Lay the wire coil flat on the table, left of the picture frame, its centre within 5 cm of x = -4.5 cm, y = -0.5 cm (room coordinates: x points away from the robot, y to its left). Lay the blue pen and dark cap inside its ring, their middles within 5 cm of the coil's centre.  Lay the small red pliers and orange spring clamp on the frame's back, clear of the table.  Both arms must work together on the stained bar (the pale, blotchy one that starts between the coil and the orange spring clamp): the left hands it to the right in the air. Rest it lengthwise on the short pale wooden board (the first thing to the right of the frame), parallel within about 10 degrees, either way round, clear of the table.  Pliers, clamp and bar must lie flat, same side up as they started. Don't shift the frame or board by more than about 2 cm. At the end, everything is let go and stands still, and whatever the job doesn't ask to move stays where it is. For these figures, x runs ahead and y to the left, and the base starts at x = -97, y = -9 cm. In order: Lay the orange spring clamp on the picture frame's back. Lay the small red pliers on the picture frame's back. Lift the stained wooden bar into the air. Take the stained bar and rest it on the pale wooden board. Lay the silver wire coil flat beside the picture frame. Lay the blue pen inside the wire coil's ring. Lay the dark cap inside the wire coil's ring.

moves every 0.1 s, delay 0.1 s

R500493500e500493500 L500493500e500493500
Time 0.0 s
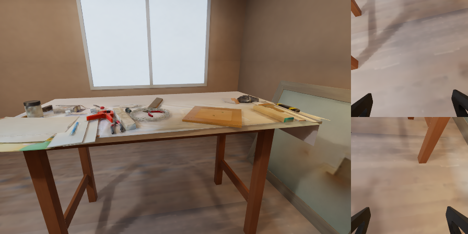C518 R590687368508557582599484502089e582662215 L443692363494561579599512498089e452662211 E500518

R498487499e499486499 L501487500e500486500
R498479499e499481499 L501481500e500481500
R498477500e499480499 L501479501e500480500
R498476500e499478499 L501479501e501478500
R498476499e499478499 L501479500e501478500
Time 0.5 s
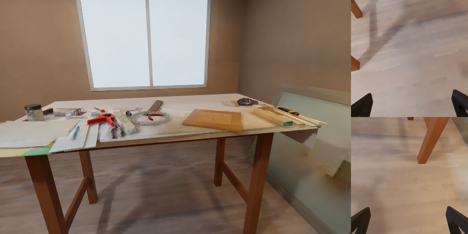C518 R587685369509558581599484501089e577659216 L440689365495561579599512497089e447659214 E500518

R498476499e499477499 L501479500e501477500
R498476499e499477499 L501479500e500477500
R498476500e499477499 L501478500e500477500
R498477499e499478499 L501479500e500478500
R498477499e499478499 L501479501e501478501
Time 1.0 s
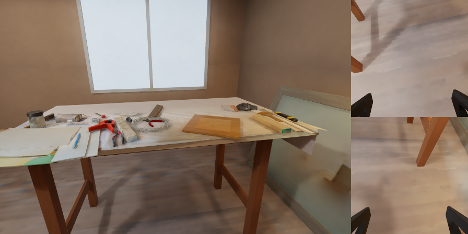C518 R594689371508558581599484502089e586663218 L447693366494561579599512498089e455663214 E500518

R498477499e499478499 L501479500e501478500
R498476499e499477499 L501479500e500477500
R498476499e499477499 L501479500e500477500
R498476500e499477500 L501479500e500477500
R499477500e499478500 L501479500e501478500
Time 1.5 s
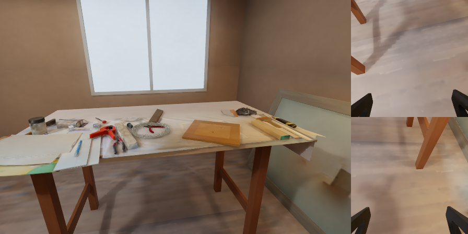C518 R593684371506557582599484503089e587659218 L446689363493561579599512500089e457659212 E500518

R499478500e500478500 L500479500e501478501
R500478500e500478500 L501479501e501478501
R500478500e500477500 L501479500e500477501
R499478500e500477500 L501479500e500477500
R499478499e500477500 L501479500e500477500
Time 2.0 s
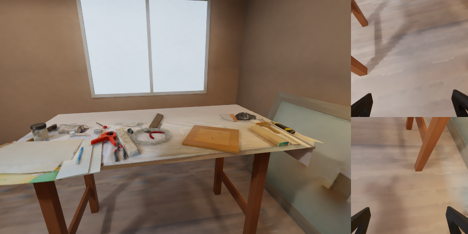C518 R590686370508557581599484502089e582660217 L443690365494561579599512498089e452660213 E500518

R499478499e500478500 L501479500e500478501
R499478500e499478500 L501479500e500478500
R499477500e499477500 L501479501e501477501
R500477500e500477500 L501479500e501477500
R500478500e500477500 L501478500e500477500
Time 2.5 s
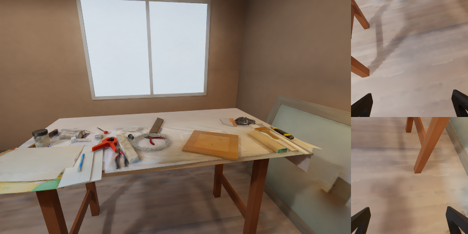C518 R591684369507557582599484502089e583659216 L444689364494561579599512498089e453659212 E500518

R499478500e500478500 L501479500e500478500
R500479499e500478500 L501479501e500478501
R500479499e500478500 L501479500e501478501
R499478500e499477500 L500479500e501477500
R499477500e499477500 L501479500e501477500
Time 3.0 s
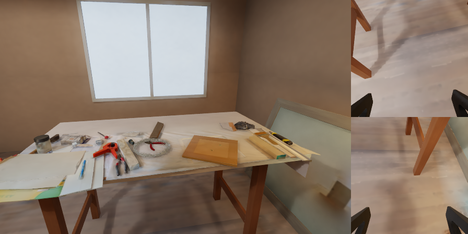C518 R588685371506557582599484504089e582659218 L441689363493561579599512500089e452659212 E500518

R500478500e500477500 L501479500e500477500
R500478500e500478500 L501479500e500478500
R500478500e500478500 L501479500e500478500
R500479499e500477499 L501479500e500477501
R499478499e500477499 L501479500e501477501
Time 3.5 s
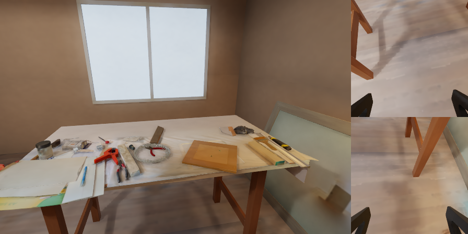C517 R591681368507557582599484502089e584656215 L444686362494561579599512499089e453656210 E500518

R499478499e499477500 L501479500e501477500
R499478500e499478500 L501479501e500478501
R500478500e500478500 L501479500e500478501
R500478500e500477500 L501479500e500478500
R500478500e500477500 L501479500e501477501
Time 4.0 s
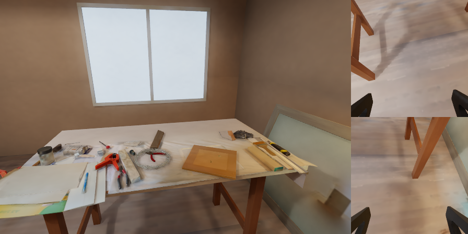C518 R586685374508557582599484502089e578659221 L439689369494561579599512498089e447659217 E500518

R500477500e500477500 L501479500e501477501
R499478499e500477500 L501479500e500477501
R499478500e500478500 L501479500e500478501
R499478500e499478500 L501479500e501478501
R499478500e499478500 L501479500e501478501
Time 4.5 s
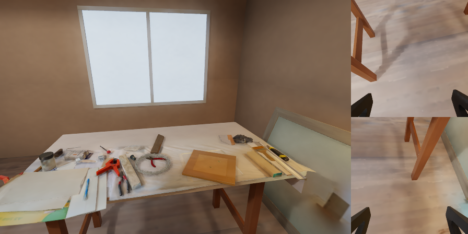C518 R589687371507557582599484502089e582661218 L442691365494561579599512499089e451661214 E500518

R499478499e500477499 L501479500e500477500
R500478499e500477499 L501479500e500477501
R500478500e500477500 L501479500e500477500
R499478500e499477500 L501479500e501478501
R499478500e500478500 L501479500e501478501
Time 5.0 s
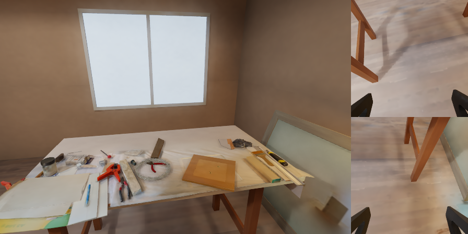C518 R586686372507557582599484503089e579660219 L439690366494561579599512499089e449660214 E500518

R500478500e500478500 L501480500e500478500
R500478500e500477500 L501479500e500477501
R499478500e499477500 L501479500e500477501
R499478499e499477500 L501479500e501477501
R500478499e500478500 L501479500e501478501
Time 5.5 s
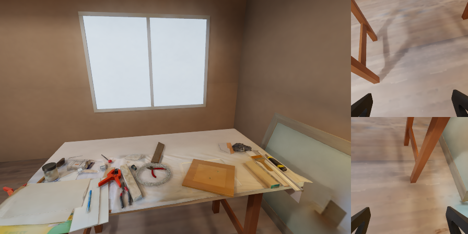C518 R589684371508557582599484502089e581659218 L443688366494561579599512498089e450659214 E500518

R500478500e500478500 L501479500e500478501
R500484500e500483500 L501486500e500483501
R500491500e500490500 L501492500e500490501
R500497500e500495500 L501498500e501495501
Re499497500 Le501497501
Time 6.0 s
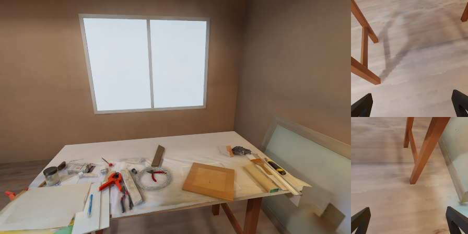C519 R590692369506557582599484504089e584666216 L443696361493560579599512500089e454667209 E500518

Re499497500 Le501497500
Re500497499 Le500497501
hold
hold
hold
hold
R499498500
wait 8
R500492499e500491500 L500492500e500491500
R500484500e500484500 L500484500e500484500
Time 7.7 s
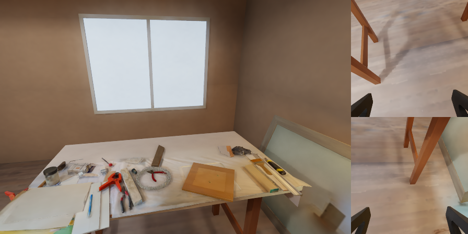C519 R590691369506557582599484504089e584666216 L443696361493561579599512500089e454666209 E500518

R500479500e500479500 L500478500e500479500
R500477500e500478500 L500477501e500478500
R500478500e500478500 L500476501e500478500
R500478500e500478500 L500476500e500478500
R500477500e500478500 L500477500e500478500
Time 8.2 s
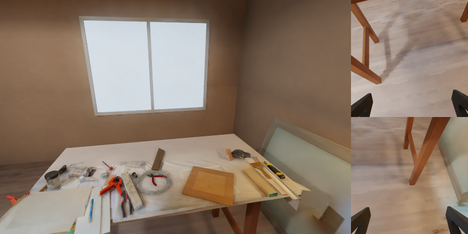C518 R589684370507557582599484503089e583658217 L443689363494561579599512499089e452659212 E500518

R500477500e500477500 L500477500e500477500
R500477500e500477500 L500477500e500477500
R500477500e500477500 L500476500e500477500
R500478500e500478500 L500477500e500478500
R500478500e500478500 L500477500e500478500
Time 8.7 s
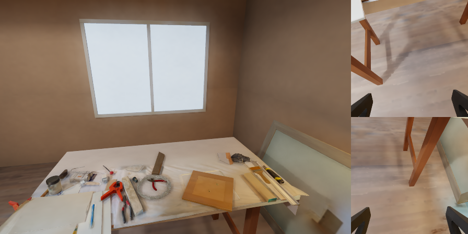C518 R588682372507557582599484503089e581657219 L441687365494561579599512499089e451657214 E500518

R500477500e500477500 L500477501e500477500
R500477500e500477500 L500476501e500477500
R500477500e500477500 L500476500e500477500
R500477500e500478500 L500477500e500478500
R500478500e500478500 L500478500e500478500
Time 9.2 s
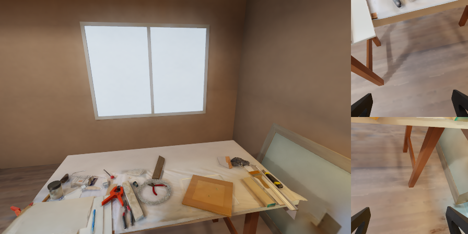C518 R591686372507557582599484502089e584660219 L445691366494561579599512498089e454661214 E500518

R500478500e500477500 L501477500e500477500
R500477500e500477500 L500477500e500477500
R500477500e500477500 L500477500e500477500
R500477500e500478500 L500477500e500478500
R500478500e500478500 L500477500e500478500
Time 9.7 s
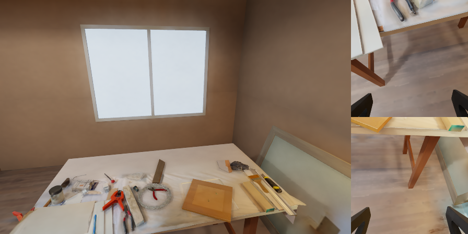C518 R590685371507557582599484503089e583660218 L443690364493561579599512499089e453660213 E500518

R500477500e500477500 L500477500e500477500
R500477500e500477500 L500477500e500477500
R500477500e500477500 L500477500e500477500
R500482500e500482500 L500482500e500482500
R500489500e500489500 L500489500e500489500
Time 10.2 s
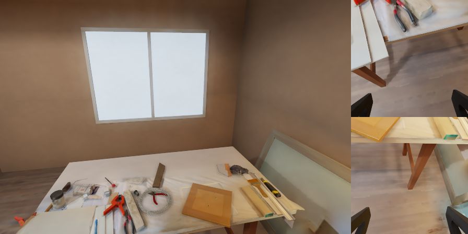C518 R588685371506557582599484504089e583661218 L441690363493561579599512500089e453661211 E500518

R500495500e500494500 L500495500e500494500
Re500496500 L500498500e500496500
Re500496500 Le500496500
Re500496500 Le500496500
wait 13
E499674
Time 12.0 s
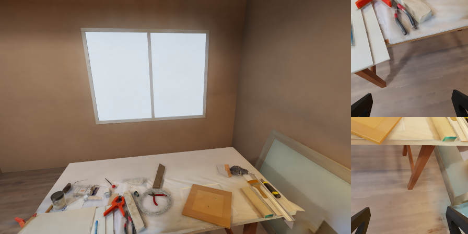C518 R591686370507557582599484502089e583662217 L444691364494561579599512498089e452662213 E500521

E499674
E500629
E500555
E499509
hold
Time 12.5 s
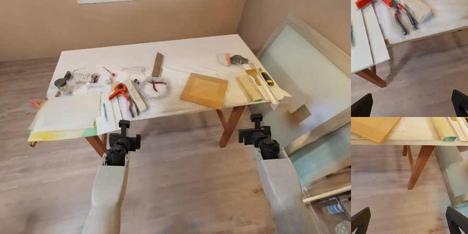C553 R585674369507557582599484502089e579649216 L439678362494561579599512499089e446649211 E500553

hold
R487499500497489497500 L499497498496514504492
R475498500495479494500 L498495495493527507492
R469496500493470491500 L490493494491536512500e395472513
R471493502493467489500 L485490493490542515500e382460522
R468492502492463487500e576471537 L485489492489548517500e375448531
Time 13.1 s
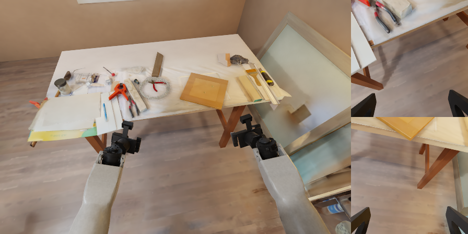C553 R573675367488563577593481530089e592646219 L441679361508565575596515477081e433646212 E500553

R461493502490458486500e575464548 L485489490487554519500e371436540
R457495500489455485500e571459559 L485491486486560521500e373426547
R459495501489453484500e562454569 L479492483485565524500e377418554
R460493502490451484500e550453576 L474491481485569527500e384413560
R459493503490450483500e535453581 L468491479486572530500e395411564
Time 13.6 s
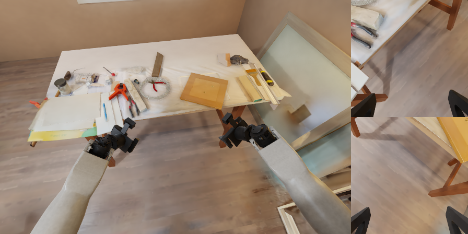C553 R554674366462574555563477574089e613636235 L444676361529571565577522441081e408637220 E500553

R460494503492450483500e522456579 L462491477486574533500e407412565
R465495501493457485500e514462568 L459493478488561530500e425424554
R465496501494456484500e505464568 L453493478489560531500e438430552
R475495503495464486500e501470557 L454493483491545525500e455444538
R472494505497462485500e492471559 L457491487494544525500e467453536
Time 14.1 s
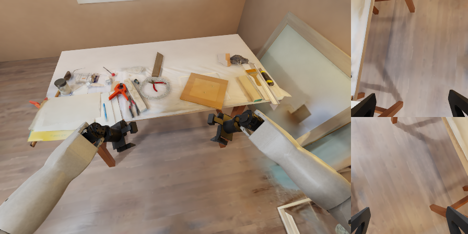C553 R539674365452583529519478596089e618627255 L444675357543583535523528407081e388621234 E500553

R479493506499470488500e491477546 L468490495497529517500e480468524
R471492507500467487500e483479547 L478489500500528515500e489477522
R461491507503464487500e473480549 L489490500502530514500
R453491508505462488500e466481549 L495491499502532513500
R451492507506461488500e462483545 L496491498503532513500
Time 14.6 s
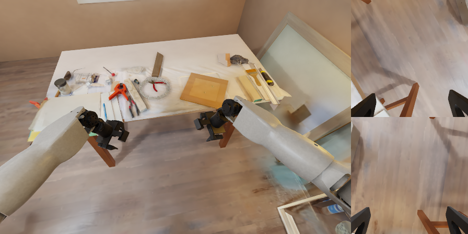C553 R527675364462592504464481591089e612618274 L433674352529595511462522410081e380608245 E500553

R452492507507462489500 L495491500504531514500
R454491507509465490500 L494491499505531514500
R456493506510467491500 L494490499506532513500
R458495505510466491500 L495492498507532512500
R459496504509466490500 L494493497507532512500
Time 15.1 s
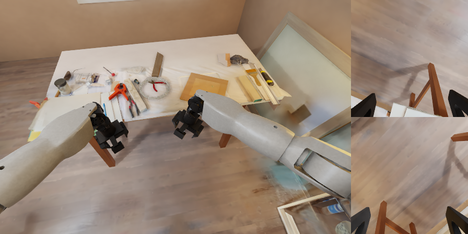C553 R504674364480598498413483547089e594612291 L430672350509599506415511449081e378603250 E500553

R458496504509467491500 L494502497506530510500
R456494505510466491500 L495510496506528509500
R457502504509468492500 L497507497503515506500
R460510504508470492500 L499501498500504502500e494486505
R477506503505483495500 L502499499e494487506
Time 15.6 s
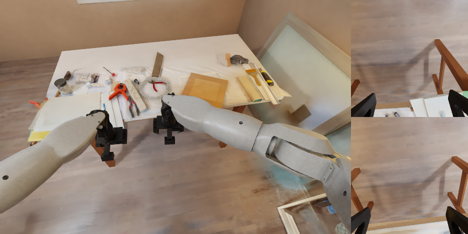C553 R485677365496600507401497488089e578606299 L428675348498599513401499489081e376601249 E500553

R492499501502495498500 L498493505
R502497503 L497490508
R506500504 L499495503
R504500503
R502499501
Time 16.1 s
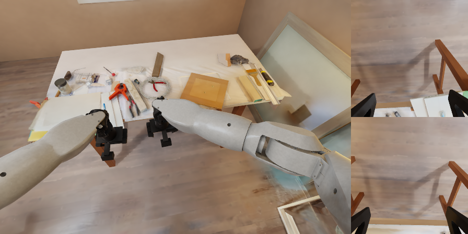C553 R481678364498600510403500477089e572605301 L428674349498599514401500489081e375598250 E500553

R501498501
R501498501
hold
L500498500
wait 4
B505501499
B510502499
B514503499
B518504500
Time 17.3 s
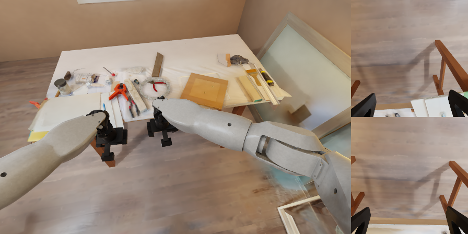C553 R481678365498600510403500477089e572605301 L428675349498599513401500490081e375598250 E500553

B519504500
B520505500
B520505500
B520505499
B520505499
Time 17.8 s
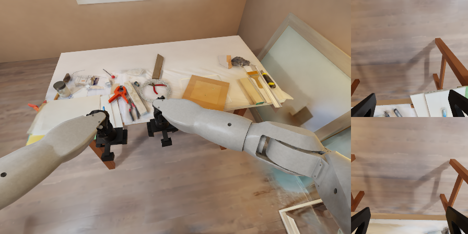C553 R485680361498600510403500477089e576607298 L432676344498599513401500489081e380599246 E500553

B520505500
B519505500
B519505500
B519505500
B520505500
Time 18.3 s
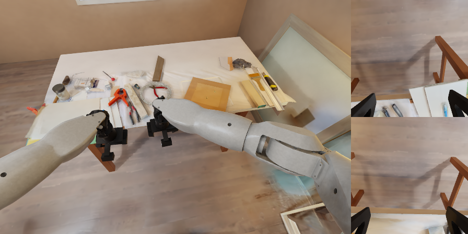C553 R488682359498600510402500478089e579609295 L436679343498599513400500490081e382602245 E500553

B520505500
B520505500
B520505500
B520505500
B520505500
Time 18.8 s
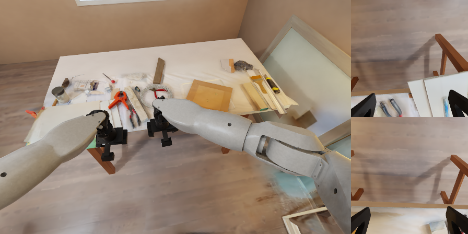C553 R483682362498600510403500476089e575608299 L431678345498599513401500488081e378601246 E500553

B519505500
B519505500
B519505500
B519505500
B520505500
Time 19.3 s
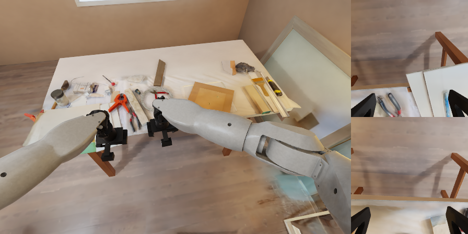C553 R485678359498600510403500476089e577605296 L432675342498599513401500488081e380598243 E500553

B520505500
B520505500
B520505500
B520505500
B520505500
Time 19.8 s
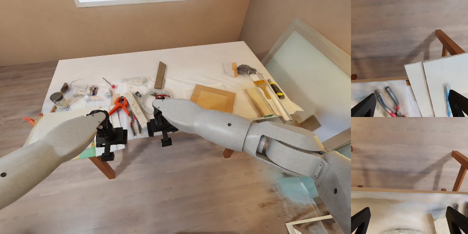C553 R484683360498600510403500477089e575610297 L432679344498599513401500490081e378603246 E500553

B520505500
B519505500
B519505500
B519505500
B519505500
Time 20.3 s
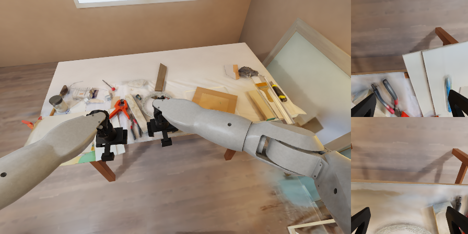C553 R483680361498600510403500477089e575606298 L431676344498599513401500489081e378599246 E500553

B520505500
B520504500
B520504500
B520505500
B520505500
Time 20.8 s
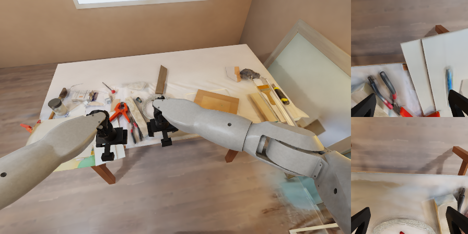C553 R490681362498600510403500477089e581608298 L437678346498599513401500489081e384601248 E500553

B520505500
B520505500
B519505500
B519505500
B519505500
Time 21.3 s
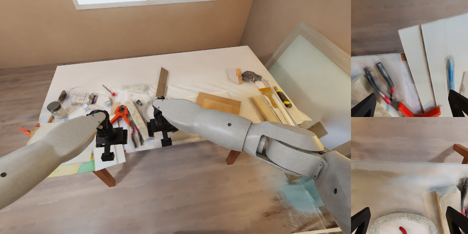C553 R484681363498600510403500477089e575608300 L432677347498599513401500489081e378600249 E500553

B520505500
B520505500
B520505500
B520505500
B520505500
